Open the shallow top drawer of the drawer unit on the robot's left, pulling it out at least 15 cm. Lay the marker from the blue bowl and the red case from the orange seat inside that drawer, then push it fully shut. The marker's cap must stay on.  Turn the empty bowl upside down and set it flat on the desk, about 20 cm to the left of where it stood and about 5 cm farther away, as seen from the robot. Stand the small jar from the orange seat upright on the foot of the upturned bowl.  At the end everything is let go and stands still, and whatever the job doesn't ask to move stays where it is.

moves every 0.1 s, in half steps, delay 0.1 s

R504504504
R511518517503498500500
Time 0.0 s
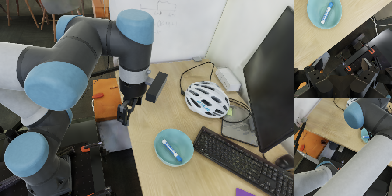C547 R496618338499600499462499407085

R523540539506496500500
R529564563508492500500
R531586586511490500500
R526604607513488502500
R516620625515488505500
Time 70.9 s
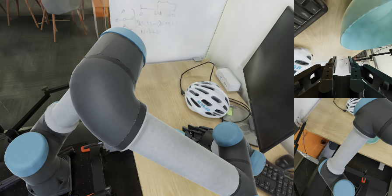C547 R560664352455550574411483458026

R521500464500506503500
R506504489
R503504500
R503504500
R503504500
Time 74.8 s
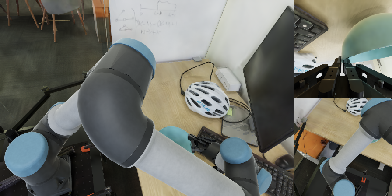C547 R559668350456549575410482459005

hold
hold
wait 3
R497502503498502504496
R494502505497504508496
R491502508494508514496
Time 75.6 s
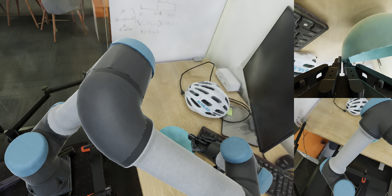C547 R559667351456549575410479461005

R488504511492510518496
R485504514492514524496
R483506516492514527496
R478506518492518532496
R477508519488518536496
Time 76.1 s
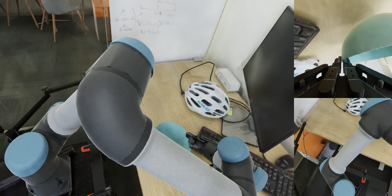C547 R556668353455546577412462471005

R475508520486520541496
R474508522486520543496
R470508523486522546496
R468508525484522550496
R467508526481524553496
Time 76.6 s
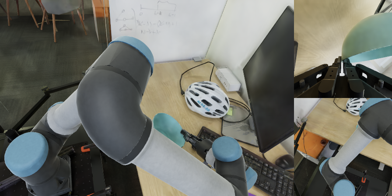C547 R550669358454539580429430493005

R468508527481524556496
R465508527480524557496
R465508527480522560496
R462508527478522562496
R464508529478522564496
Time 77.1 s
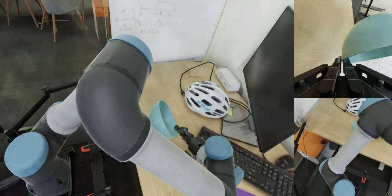C547 R544670363453532583463408514005

R464508529478522564496
R464508529478522567496
R462508527478520567496
R462508527478518567496
R462508527477516566496
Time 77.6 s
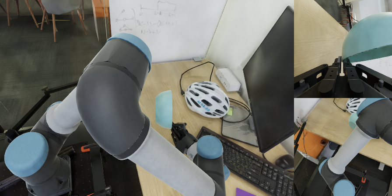C547 R537671369454523586515407533005

R462508527477516566496
R464506526477516566496
R465504524477516566496
R467504523478514564496
R467504523480512563496
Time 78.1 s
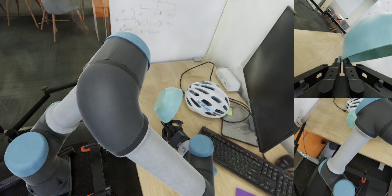C547 R529672374455515588562434543005

R468504522481510559496
R467504520481510559496
R470506517481510556496
R473504518481508553496
R475504518484506548496
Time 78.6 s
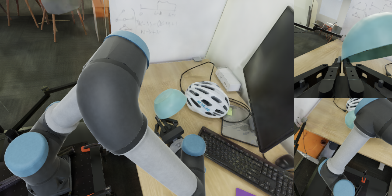C547 R523672378457509590586474544005

R474502516487506545496
R477502513487506542496
R478502512489504538496
R483502511489502532496
R484502509492502527496
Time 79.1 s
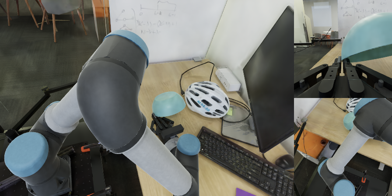C547 R519672381458505591591505542005

R486504508494502522496
R489502505495502515496
R491504505497502511496
R494504503
R496504501
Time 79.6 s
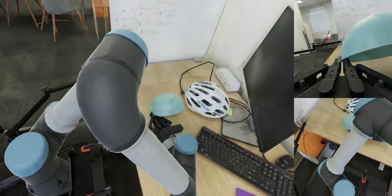C547 R518672382459504591590517540004

R496504501
R496504501
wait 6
R500512500
R500524500
R500526500
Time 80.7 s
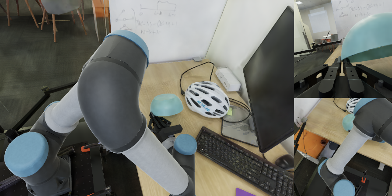C547 R517674382459503591590517540004

R500520500
R500514500
R500510500500500500514
R500504500500500500509
R500500500500500500509
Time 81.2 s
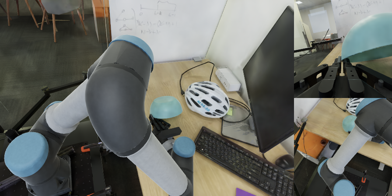C547 R517677382459503591590518540016

hold
hold
hold
hold
hold
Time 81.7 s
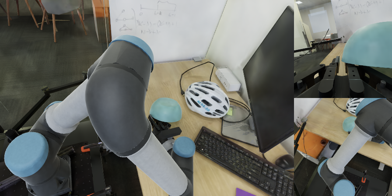C547 R517677382459503591590518540013

hold
hold
hold
R497512500490498495500
R497526500479498489500
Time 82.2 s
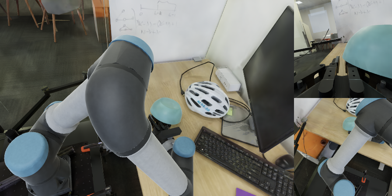C547 R517678382459507591590518540013

R497528500476498489500
R501526499475500488500
R504526499471502486500
R495518494478502488500
R483506488489500494500
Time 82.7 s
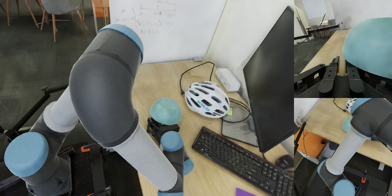C547 R517685382461527588592517536013

R475496482
R477496481
R475496482
R475496482
R475496482
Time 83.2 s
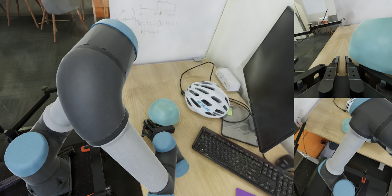C547 R511685378460527588591518536013

R478496482
R486496488
R489492488500500497540
R492490488500500497540
R488488487500500497540
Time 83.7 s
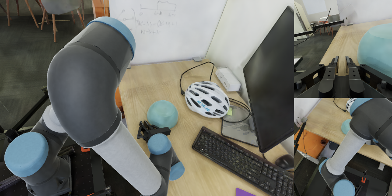C547 R506684375460527588592517537035

R490488487499500499540
R490488487499500499540
R492488488500500500533
R493490493500500500521
R495492494500500500508
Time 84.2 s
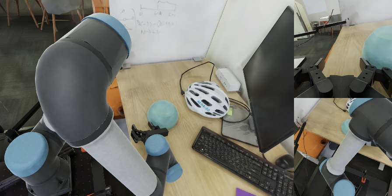C547 R504682373460527587591517537085

R496492493
R495492491
R496492493
R495494494
R497494494
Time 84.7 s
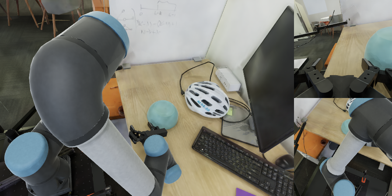C547 R503681372460527587591518537085

R497494494
R499494496
R496494496
R497494494
R497494494
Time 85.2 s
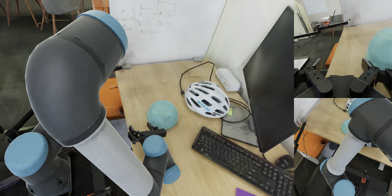C547 R501680371460527587591518537085

R499494496
R499494496
R499494496
R499494496
R497494497
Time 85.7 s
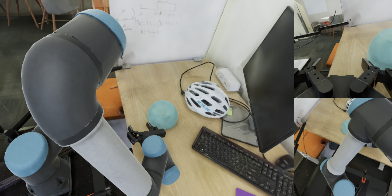C547 R501680371460527587591518537085

R497496494
R499496496
R500496497
hold
hold
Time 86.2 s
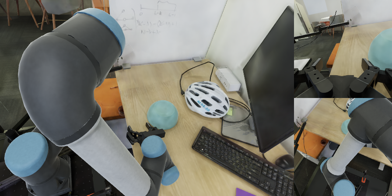C547 R500679370460527587591518537085

hold
hold
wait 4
R491502505499496496500
R467506520493484487500
R432510539484466474500
